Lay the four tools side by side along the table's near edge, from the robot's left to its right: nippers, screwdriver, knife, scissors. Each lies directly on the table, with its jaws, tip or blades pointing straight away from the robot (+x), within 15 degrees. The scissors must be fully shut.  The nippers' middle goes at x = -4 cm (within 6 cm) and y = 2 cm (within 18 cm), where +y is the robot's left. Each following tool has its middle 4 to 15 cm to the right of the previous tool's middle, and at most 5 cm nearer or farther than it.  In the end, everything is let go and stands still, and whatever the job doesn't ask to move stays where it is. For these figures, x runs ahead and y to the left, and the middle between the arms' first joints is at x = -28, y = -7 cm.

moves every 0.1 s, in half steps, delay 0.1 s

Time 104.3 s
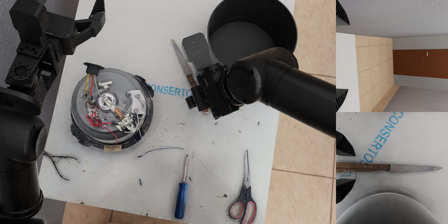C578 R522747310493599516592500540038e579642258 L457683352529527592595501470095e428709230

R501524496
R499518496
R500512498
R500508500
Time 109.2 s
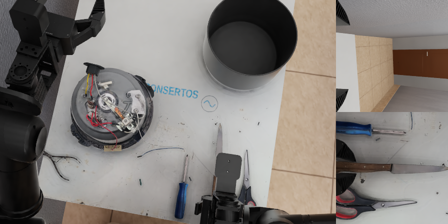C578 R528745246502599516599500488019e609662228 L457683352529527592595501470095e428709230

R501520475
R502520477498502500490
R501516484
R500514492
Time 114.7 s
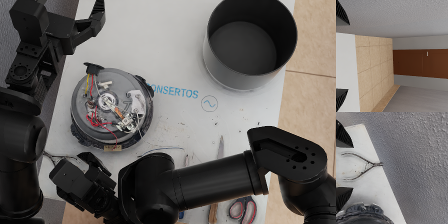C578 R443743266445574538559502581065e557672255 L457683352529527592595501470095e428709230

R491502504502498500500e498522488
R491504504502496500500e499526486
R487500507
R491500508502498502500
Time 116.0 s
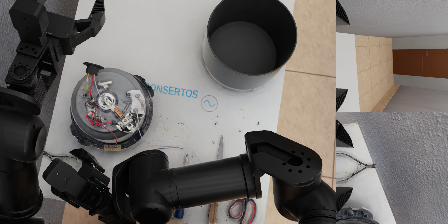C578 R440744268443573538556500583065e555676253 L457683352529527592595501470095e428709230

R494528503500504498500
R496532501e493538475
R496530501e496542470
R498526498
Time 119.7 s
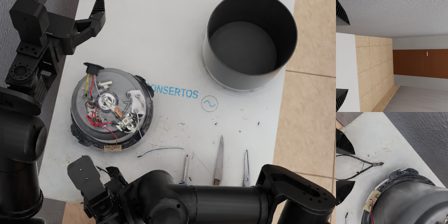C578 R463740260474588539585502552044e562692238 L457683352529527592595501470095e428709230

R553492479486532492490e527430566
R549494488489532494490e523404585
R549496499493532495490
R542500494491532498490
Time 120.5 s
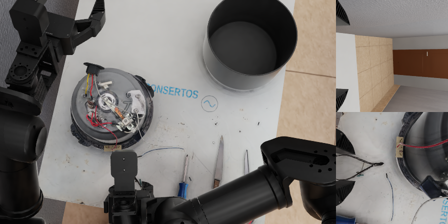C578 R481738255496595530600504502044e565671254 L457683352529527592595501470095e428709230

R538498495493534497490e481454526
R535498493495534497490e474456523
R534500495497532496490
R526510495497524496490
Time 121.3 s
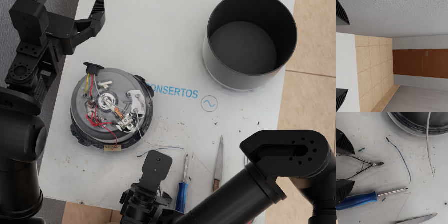C578 R492743252508597523593500464044e559663259 L457683352529527592595501470095e428709230

R499532494
R501522494e482498503
R501518496e482494503
R502516498
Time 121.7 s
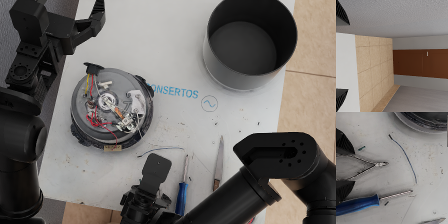C578 R492748251508597522593500464044e557665258 L457683352529527592595501470095e428709230

R502518498
R502512500
R500512500
R500514498
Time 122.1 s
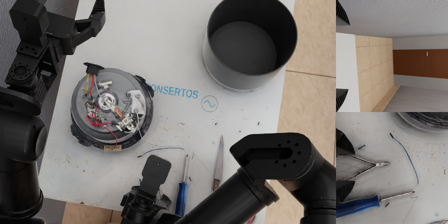C578 R492750251509597523593500464044e556665258 L457683352529527592595501470095e428709230

R502514498
R502512498
R502510498e492498502
R502508498500500500522e490496502
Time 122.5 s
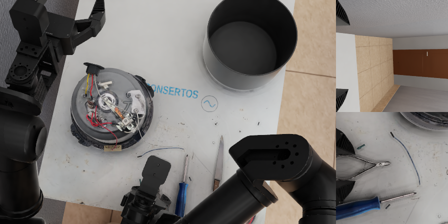C578 R491752251508597523593501464044e555666258 L457683352529527592595501470095e428709230

R502502500500500500522
R502500500500500498519
R498498500502500500508
R498500502
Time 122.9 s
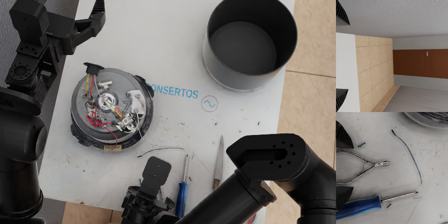C578 R492753250509597523593500463063e554665258 L457683352529527592595501470095e428709230

hold
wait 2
R500490502
R500480502
R506460499
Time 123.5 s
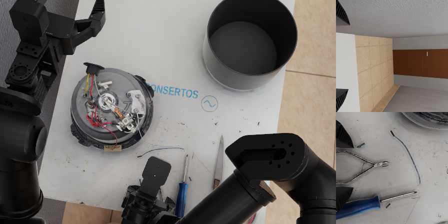C578 R492752251509597523593500463064e554665259 L457683352529527592595501470095e428709230

R506470499e513488504 Le500500500
R500488500e514506497 Le500500500
R506476497
R506478499498500500508e513492502 Le500500500
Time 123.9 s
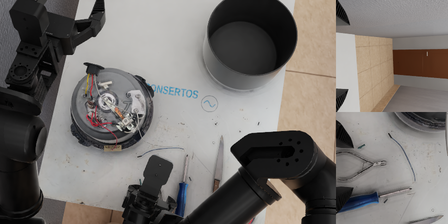C578 R493746251509597523593500464064e556663259 L457683352529527592595501470095e428709230

R500488500500500500508e512504498 Le500500500
R520476500500500500506
R520480498e530494498 Le500500500
R529468502
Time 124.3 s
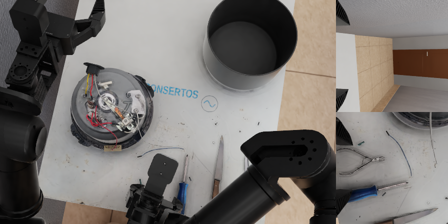C578 R496742251509597523593500463071e561662259 L457683352529527592595501470095e428709230

R520478498498500500508e530494496 Le500500500
R533474502500500500508
R549470501500500500506
R541476502
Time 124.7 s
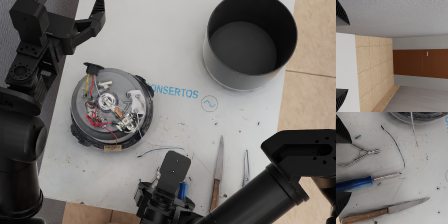C578 R502737252509597523593500463078e568659258 L457683352529527592595501470095e428709230

R539476501500498500508
R543474500500498500507e537438501
R543474502500500500506e529430502
R525482503
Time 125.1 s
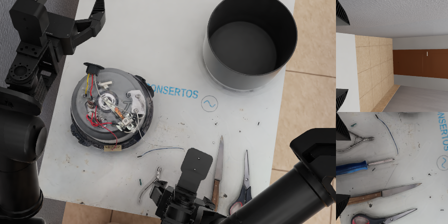C578 R511732252509597523593500463085e577651258 L457683352529527592595501470095e428709230

R521488502500500500508
R520488500498500500508e516460497
R520486500500500500506e510454500
R517486503
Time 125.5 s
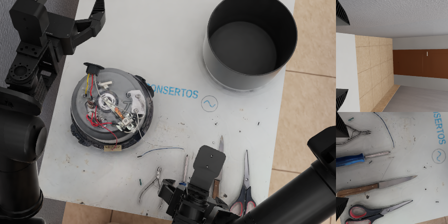C578 R516729253509597522593500463092e581643257 L457683352529527592595501470095e428709230

R516492499
R512494500
R510494498e502470500
R512494498e500466500
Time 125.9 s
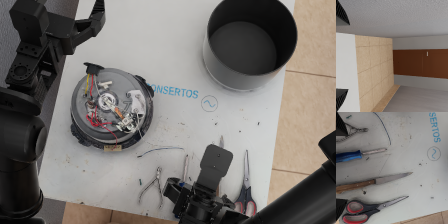C578 R519728253509597523593500463094e583639256 L457683352529527592595501470095e428709230

R513490502
R508494500
hold
hold
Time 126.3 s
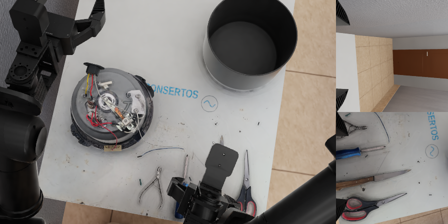C578 R520727253510597523593500463094e583635256 L457683352529527592595501470095e428709230

hold
hold
hold
hold
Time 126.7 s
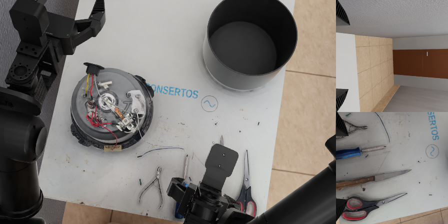C578 R520727253509597523593500463094e583635256 L457683352529527592595501470095e428709230

hold
hold
hold
hold
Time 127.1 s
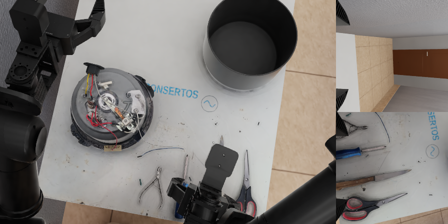C578 R520727253509597523593500463094e583635256 L457683352529527592595501470095e428709230

hold
hold
hold
hold
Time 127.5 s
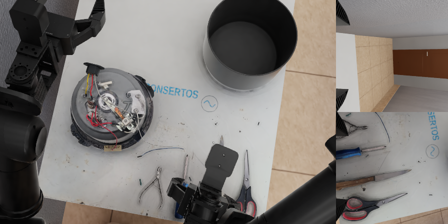C578 R520727253509597523593500464094e583635256 L457683352529527592595501470095e428709230

done
